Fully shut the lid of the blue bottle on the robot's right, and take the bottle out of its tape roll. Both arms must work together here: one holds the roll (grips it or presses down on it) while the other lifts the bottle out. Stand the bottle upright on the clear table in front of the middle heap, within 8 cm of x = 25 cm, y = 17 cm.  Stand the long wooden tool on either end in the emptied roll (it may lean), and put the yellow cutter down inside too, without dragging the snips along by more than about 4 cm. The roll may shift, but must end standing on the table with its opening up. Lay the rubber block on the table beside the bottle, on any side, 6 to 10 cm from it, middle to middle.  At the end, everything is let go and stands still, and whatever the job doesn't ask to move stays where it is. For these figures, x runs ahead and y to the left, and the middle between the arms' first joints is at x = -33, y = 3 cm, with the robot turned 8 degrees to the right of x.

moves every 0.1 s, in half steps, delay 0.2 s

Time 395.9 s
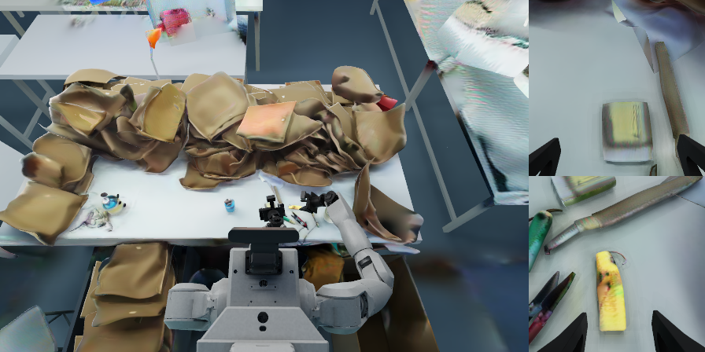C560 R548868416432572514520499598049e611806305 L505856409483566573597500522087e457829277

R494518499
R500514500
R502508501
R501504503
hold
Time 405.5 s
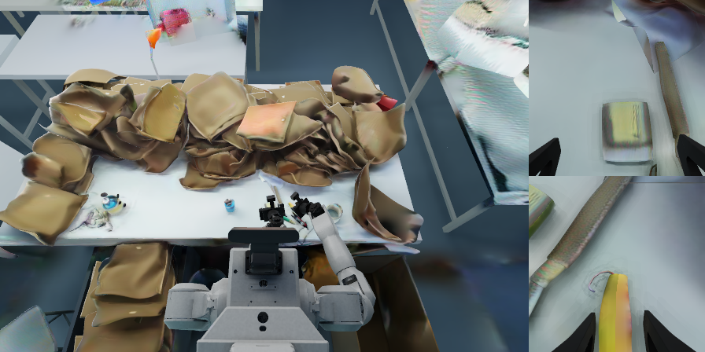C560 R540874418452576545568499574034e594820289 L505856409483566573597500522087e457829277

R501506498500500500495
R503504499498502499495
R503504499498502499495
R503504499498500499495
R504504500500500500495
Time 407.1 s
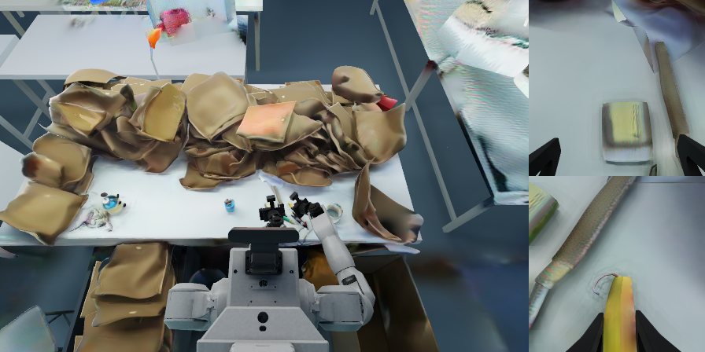C560 R539873417454577544568499573024e594820289 L505856409483566573597500522087e457829277

R497486503
R496486505
R497486505
R497486505
R497488503
R497492503
hold
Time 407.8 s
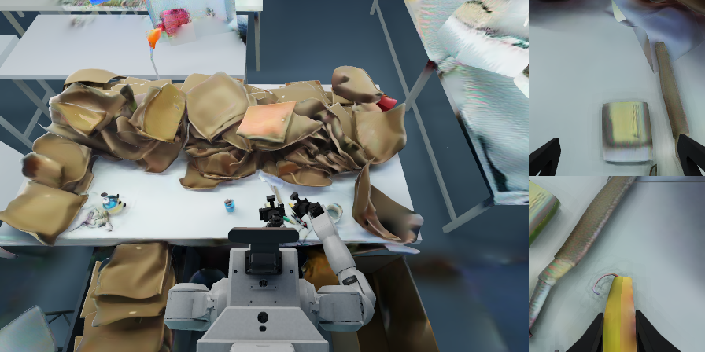C560 R539873416454577544568499573024e595820289 L505856409483566573597500522087e457829277

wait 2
R503488499
R503476499
R509450495499498497500
R516432494498498495500
R545420494491490481500
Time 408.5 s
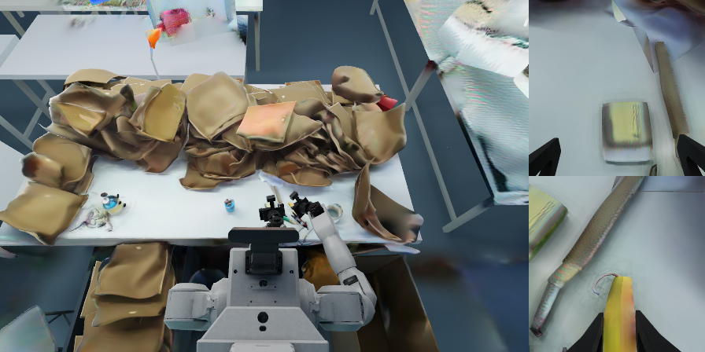C560 R538868415453577543567500574024e598818290 L505856409483566573597500522087e457829277

R566418495486482469500
R584416504486480463500
R588418506487480461500e603410572
R591430503487480461500e590412564
R590442500487480461500e551442546
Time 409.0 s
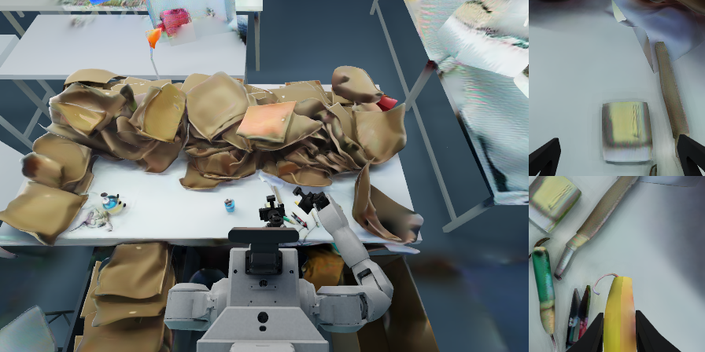C560 R548853412463588529558497581024e612809297 L505856409483566573597500522087e457829277

R604456500485480460500
R602472490484478459500
R616482479476474456500
R643476491482476450500
R643474496483476452500
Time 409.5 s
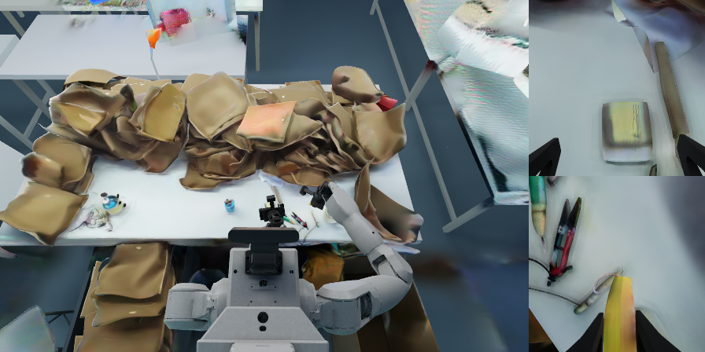C560 R567846407489599509539496592024e627792308 L505856409483566573597500522087e457829277

R636472497483476455500
R599476500489484466500
R559484505494492480500
R519494502497496492500
R500496504
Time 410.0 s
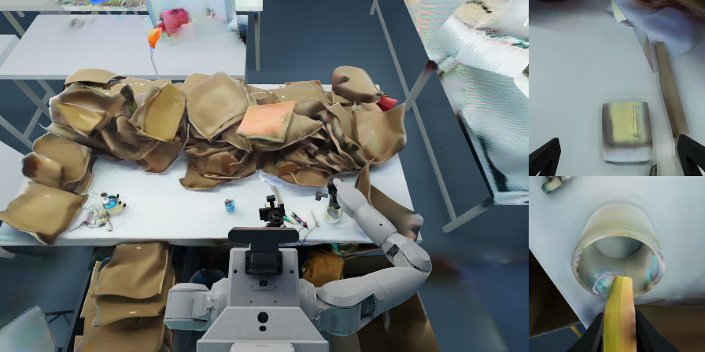C560 R596842404523597495523500597024e637775314 L505856409483566573597500522087e457829277

R497498503
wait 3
R494512499 L502510505500500500493
R491522500 L502520510500500500493
R487540499 L502540523501502503500
R486554496500498500500 L505554533e521496516
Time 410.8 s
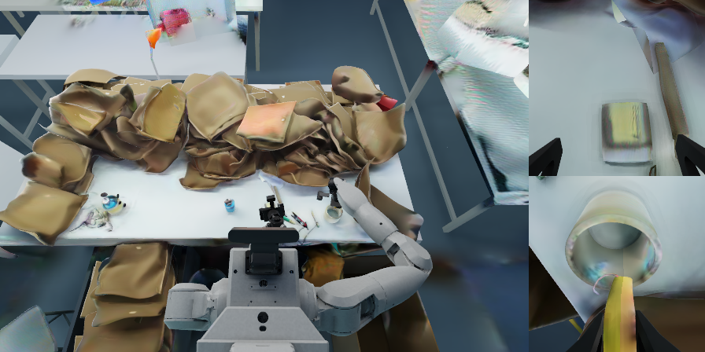C560 R595842405524597496521499598024e636775315 L505857409483566573597499523080e458828278

R489564490 L501556536503502503500e530496512
R489566490 L500552529
R494560493 L510542516
R495550496 L504534511
R497538497 L498522508
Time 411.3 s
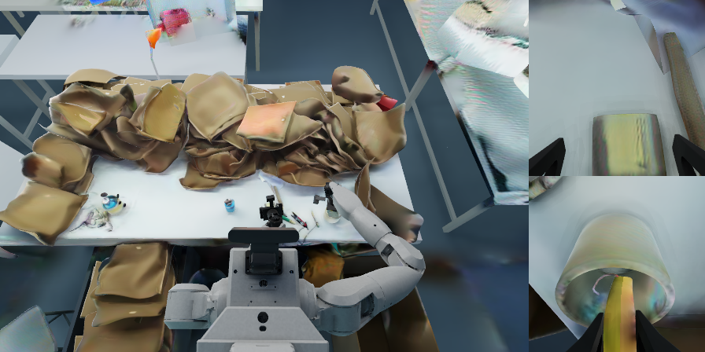C560 R593855405524597496520499598024e633781315 L505871416483565574598501522080e460828281

R499530497 L500516504e510498498
R501516498 L501510503e511498496
R501508498 L504510500
R501504498 L502508496
L502506496
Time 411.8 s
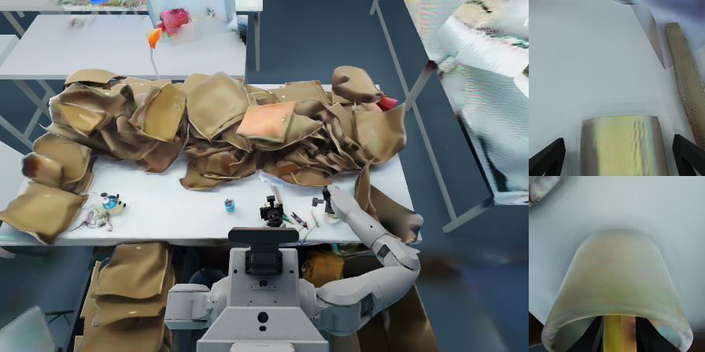C560 R593860405524597496520499598024e631784314 L505873418483564575598500521080e461828283

R501504498 L499504497
L499504497
L502504496
L499504497
L499504497
L499504497
hold
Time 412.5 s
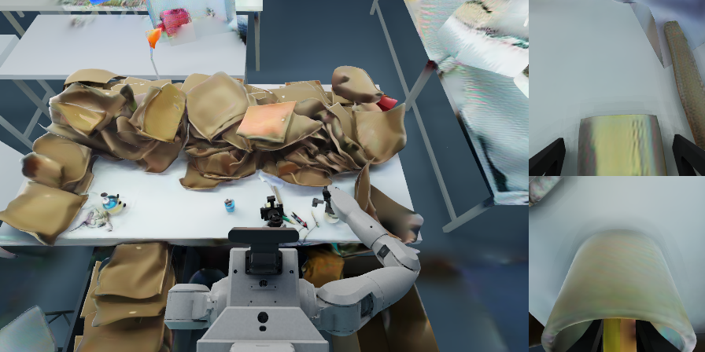C560 R593861404524597496520499598024e631784314 L505873418483564575598501521080e462828283

R500500500500500500514 L501502498500500500495
R500500500500500500509 L500502500500500500495
L500502500500502500490
L503502499500502500490
L503500499500500500490
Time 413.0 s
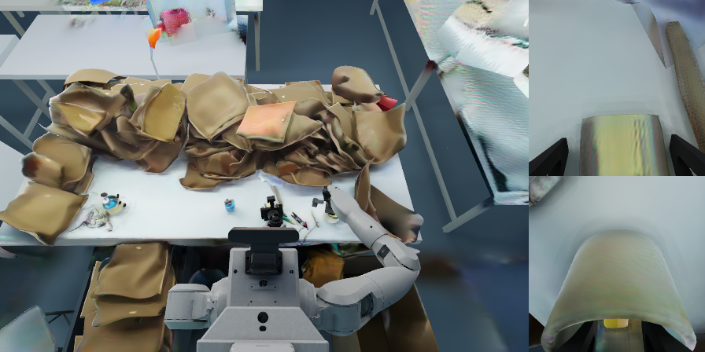C560 R593861404524597496520499598034e631784314 L505873418483564575598501522072e462828282

L502500501500500500490
L500502500500500500490
L500502500498500499490
L502500501498500499490
L503502499498502499495
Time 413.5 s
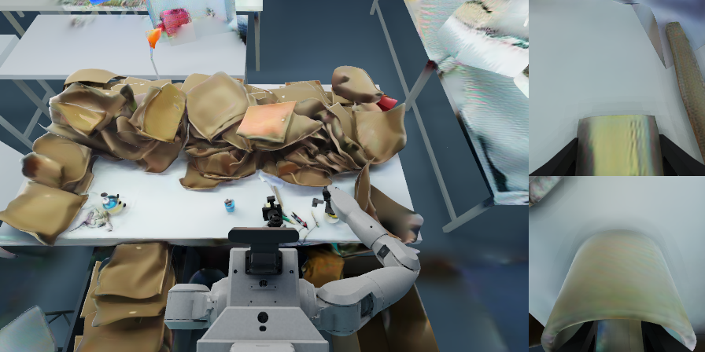C560 R593861404524597496520499598033e631784314 L505873418483564575598501522057e462828282

L503502499500502500495
L503500499500500500495
L502500501500500500505
R502486501
R502474501
R502444501 L496488500500502500500
R505416504 L493476501500504500500
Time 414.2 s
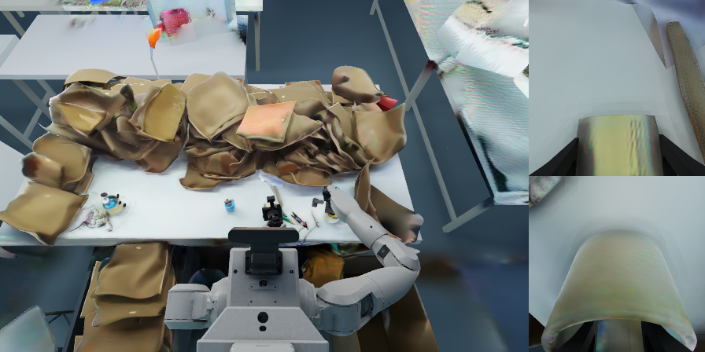C560 R592861404524597496520500598033e631783314 L505873418483564575598501522057e461828282

R496410509504502506500 L477456494501506498500
R489416515508504512500 L454442490504506502500
R457442513511510529500 L420456472505506504500e456508442
R431464512514514542500 L394478457503504503500e447508425
R411484507516516551500 L381494438502502505500
